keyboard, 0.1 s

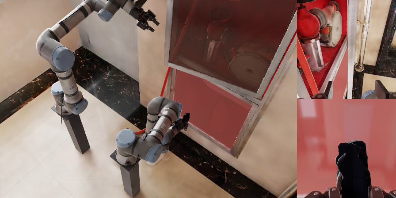R 299 1943 1272, 62 28 74, 77 0 -64, 36. L 42 1070 1353, 79 47 -40, -45 0 -89, 66. Camera 2253, 0 79 61, 100 0 0

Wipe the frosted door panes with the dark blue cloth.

R> d5 s4 x36 L> x1
